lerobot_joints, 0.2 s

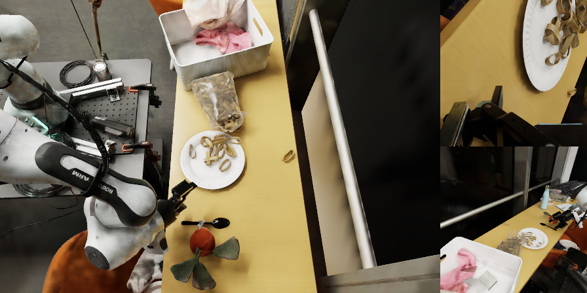R joints -74 47 30 -107 39 130 -41, 520 -309 77, 49 62 -62, 40 47 79, 88. Camera 618 -590 956, 0 46 -89, 100 0 0
{"j1.pos": -74.1, "j2.pos": 47.1, "j3.pos": 29.9, "j4.pos": -106.7, "j5.pos": 39.4, "j6.pos": 129.7, "j7.pos": -41.5, "grip.pos": 100}

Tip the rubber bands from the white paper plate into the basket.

{"j1.pos": -76.5, "j2.pos": 46.0, "j3.pos": 31.5, "j4.pos": -110.3, "j5.pos": 40.3, "j6.pos": 127.5, "j7.pos": -44.9, "grip.pos": 100}
